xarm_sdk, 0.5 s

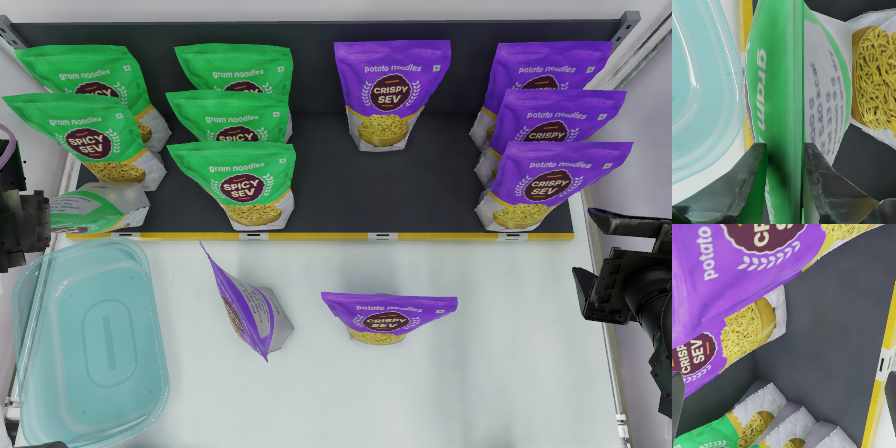R 352 -349 328, 69 -20 -69, -71 -2 -70, 85. L 382 429 296, 29 62 -73, 93 0 37, 15. Camera 181 -22 902, 32 2 -95, 2 -100 -1
right.set_servo_cartesian([351.9, -348.9, 327.7, -134.6, -8.8, -97.5])
right.set_gripper_position(838)
left.set_servo_cartesian([382.0, 428.6, 295.6, 153.3, -35.1, 106.4])
left.set_gripper_position(153)

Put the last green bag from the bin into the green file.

right.set_servo_cartesian([351.8, -348.7, 327.7, -134.6, -8.8, -97.5])
right.set_gripper_position(848)
left.set_servo_cartesian([395.0, 429.3, 271.0, 157.5, -35.6, 103.9])
left.set_gripper_position(0)
